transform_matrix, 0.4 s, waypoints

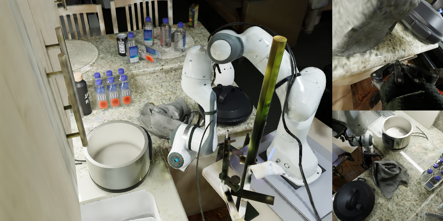R 326 186 -55, 46 -69 -56, -58 -71 40, 0. Camera -493 853 1100, 64 -38 -66, -51 -86 -1
matrix: 0.670 -0.583 0.460 0.326 -0.142 -0.709 -0.690 0.186 0.729 0.397 -0.558 -0.055; gripper: 0.000

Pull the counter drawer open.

matrix: 0.675 -0.589 0.444 0.333 -0.163 -0.707 -0.688 0.177 0.719 0.392 -0.573 -0.076
